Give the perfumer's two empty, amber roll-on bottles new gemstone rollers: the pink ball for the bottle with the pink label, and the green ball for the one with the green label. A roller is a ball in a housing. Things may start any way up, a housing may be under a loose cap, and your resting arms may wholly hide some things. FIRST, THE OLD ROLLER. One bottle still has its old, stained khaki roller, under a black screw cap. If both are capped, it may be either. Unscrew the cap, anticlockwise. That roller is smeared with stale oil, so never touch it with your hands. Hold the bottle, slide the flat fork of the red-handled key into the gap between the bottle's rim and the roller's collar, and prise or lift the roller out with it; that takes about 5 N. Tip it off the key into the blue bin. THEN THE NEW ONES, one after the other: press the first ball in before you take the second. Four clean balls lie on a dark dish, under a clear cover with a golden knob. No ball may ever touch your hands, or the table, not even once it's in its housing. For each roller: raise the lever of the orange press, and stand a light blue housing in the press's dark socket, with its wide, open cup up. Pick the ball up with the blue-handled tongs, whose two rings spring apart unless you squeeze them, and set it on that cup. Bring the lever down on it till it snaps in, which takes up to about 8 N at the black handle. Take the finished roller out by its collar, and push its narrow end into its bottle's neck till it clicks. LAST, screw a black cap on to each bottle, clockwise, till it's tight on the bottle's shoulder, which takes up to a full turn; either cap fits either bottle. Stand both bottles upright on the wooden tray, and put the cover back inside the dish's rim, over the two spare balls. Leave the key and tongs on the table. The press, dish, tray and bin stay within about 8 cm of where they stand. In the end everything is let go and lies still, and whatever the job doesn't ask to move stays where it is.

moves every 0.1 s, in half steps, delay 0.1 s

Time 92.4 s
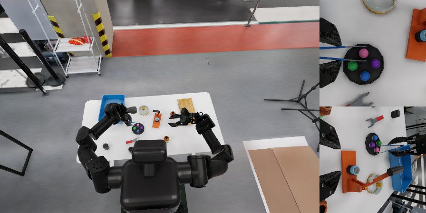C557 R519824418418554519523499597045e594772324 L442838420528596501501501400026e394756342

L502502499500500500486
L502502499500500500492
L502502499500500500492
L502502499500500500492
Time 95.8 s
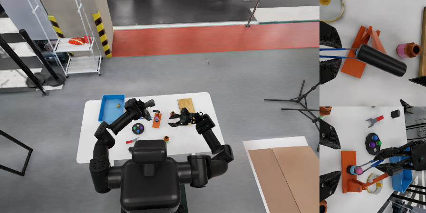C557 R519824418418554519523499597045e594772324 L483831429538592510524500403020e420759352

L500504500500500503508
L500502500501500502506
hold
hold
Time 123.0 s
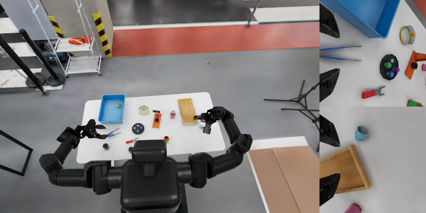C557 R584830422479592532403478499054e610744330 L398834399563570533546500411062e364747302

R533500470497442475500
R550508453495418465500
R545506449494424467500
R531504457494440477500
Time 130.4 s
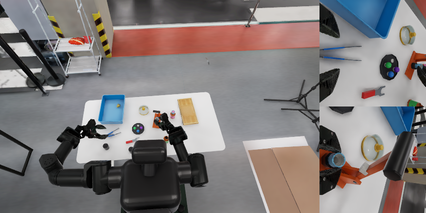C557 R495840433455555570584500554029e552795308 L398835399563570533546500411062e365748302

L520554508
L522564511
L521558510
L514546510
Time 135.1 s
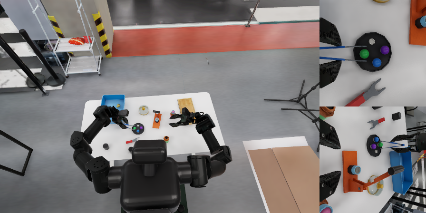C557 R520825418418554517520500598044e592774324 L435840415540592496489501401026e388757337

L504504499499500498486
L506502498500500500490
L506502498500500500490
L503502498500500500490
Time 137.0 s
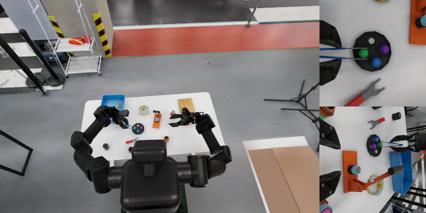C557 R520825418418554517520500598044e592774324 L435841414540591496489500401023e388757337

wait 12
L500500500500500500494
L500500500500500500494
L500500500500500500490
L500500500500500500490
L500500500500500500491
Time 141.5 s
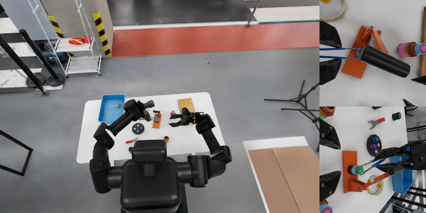C557 R520825418418554517520500598044e592774324 L482832428539591510525500403023e418761351

hold
hold
hold
hold
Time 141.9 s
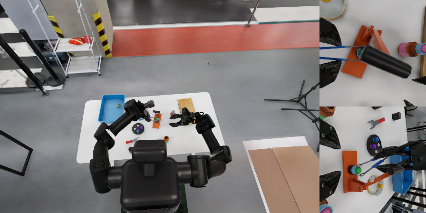C557 R520825418418554517520500598044e592774324 L482832428539591510524500403029e418760351

L497482500
L492466499
L457464494
L424474485
L390484472503494493500
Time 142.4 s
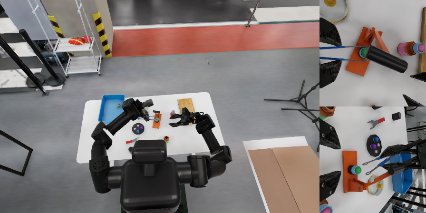C557 R520825418418554517520500598044e592774324 L475826427539592510524500403029e410760348

L379488460504492488500
L366500452503488483500
L370508449505486479500
L367520449505484479500
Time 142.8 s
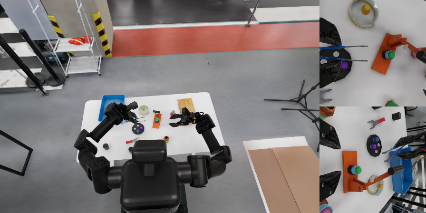C557 R520825418418554517520500598044e592774324 L450825419548586516531501405029e389761332

L366528447505486479500
L366534447506486481500
L361542448505484482500
L364552448506484484500
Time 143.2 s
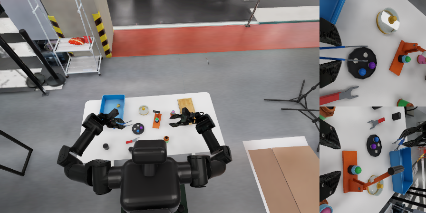C557 R520825418418554517520500598044e592774324 L425830409559577525539501408029e374761312

L368558451506484484500
L397574457502486489500
L424586468500490493500
L466568482499494496500e525540497
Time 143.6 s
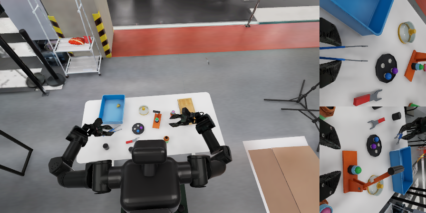C557 R520825418418554517520500598044e592774324 L405842402563570533546501411029e371761302

L484552491
L498520501500498497525
L497508500500500500525
L497500502500500500520
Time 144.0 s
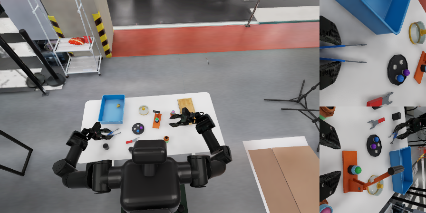C557 R520825418418554517520500598044e592774324 L403849401563570534547500412046e374766302

L498498501500500500508
hold
hold
hold
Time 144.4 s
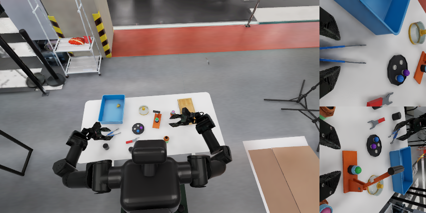C557 R520825418418554517520500598044e592774324 L403849401563570534547500412053e374765302

hold
R485506503500500500460 L495478496
R469514505500498500460 L488454494
R442536508498498501464 L486418488501498502466
R426554513498498501484 L492398479500496500466
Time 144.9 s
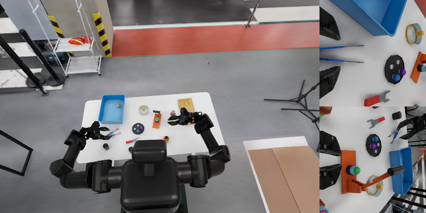C557 R515828419418555517520499598002e588776326 L401840400563570535549499413047e369758299

R419566510 L534392469498488504473
R424568509 L573398464496480505488
R444556507 L611404459493482505500
R462540505 L615414469492478506500
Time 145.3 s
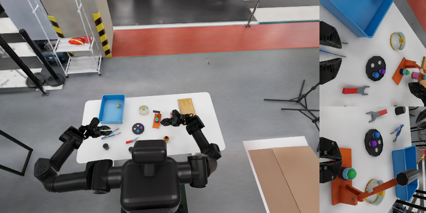C557 R501840421418554516519500598000e578780330 L412819396555572543562499422020e361742293

R485520503 L626418488496476505500
R493506500 L629420507499474506500
L640420534503472500500e569672586
L646418552504472499500e603662633
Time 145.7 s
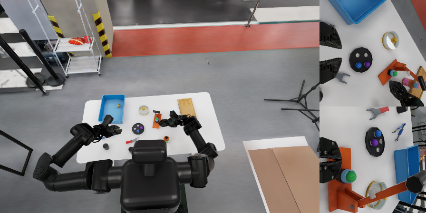C557 R499842422418554516519500598000e575781332 L434807395541577550578498438019e365747299

L650426559506472498500
L645436565506468501500e610558650
L660450572503466500500e622538651
L670460579501464502500e638526650
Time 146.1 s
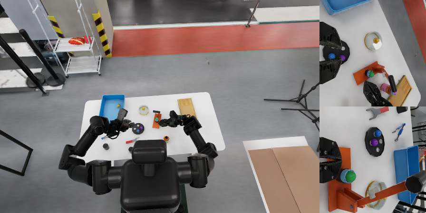C557 R499842422418554516519500598000e575781332 L457797406531574559589499454019e384766321

L668482588500464503500e653518635
L655500587500470500500e649508606
L624518587502476499500
L603528592503478500500
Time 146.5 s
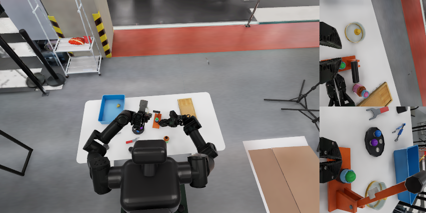C557 R499842422418554516519500598000e575781332 L485796424516573566597499477019e409769341

L576528571502484499500
L553522548502490499500
L521512527e518480519
L510504508e499482513
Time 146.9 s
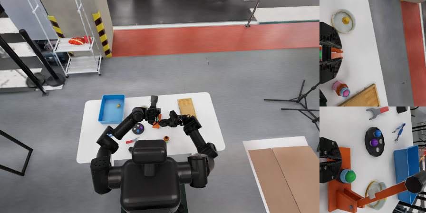C557 R499842422418554516519500598000e575781332 L497800434512573568599499485019e423768347

L496498505
hold
hold
hold
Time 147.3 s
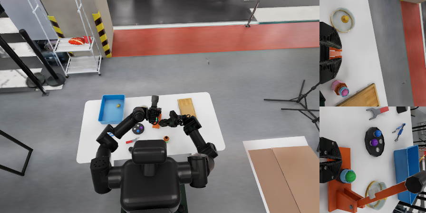C557 R499842422418554516519500598000e574781332 L497800435511572568599499485019e423766348

R491510501 L502514506
R482518503 L502528510498502501500
R475520503500502500500 L498528501
R476520504 L498516494
R486518500 L499520484e482498498
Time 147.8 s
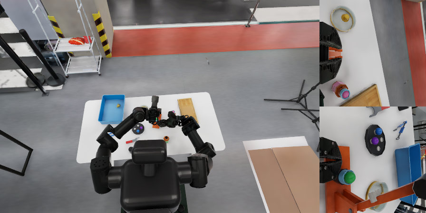C557 R495846423418555517520500598000e571781333 L497804436511573568599500484019e422766348

R496516501 L498528480498502501500e479498498
R507516495 L496532476
R511524488495502496500 L497532475
R517532483494502495500 L497534468503500500500
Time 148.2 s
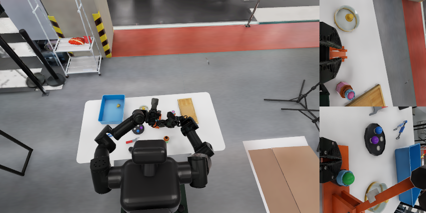C557 R494847423417554517520500598000e570782334 L496809432511573568599500484019e419768346

R521540478493502493500 L496530463508500501500
R520538479493502493500 L496532459510502500500
R520538479493502493500 L497534461509502499500
R520536479493500493500 L498536462509502499500
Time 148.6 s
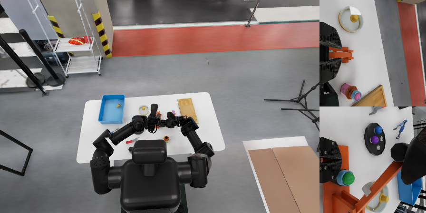C557 R494847423418554518521500598000e570782334 L495813427511567573599501484019e415773340

R520536479493500493500 L498538462510502498500
R520538479493500493500 L499540464510502498500
R520538479493500493500 L499542464509502499500
R520536479493500493500 L499542467509502499500
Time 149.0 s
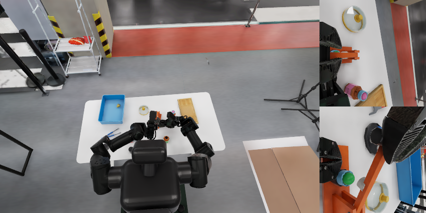C557 R494847423417554518521499598000e570782334 L494818422512560579599501484019e411778333

R520536479493502493500 L500544468509502499500
R520538479493502493500 L499548471509500499500
R518538480494500495500 L499548474509500499500
R518536480494500495500 L497552475507502500500
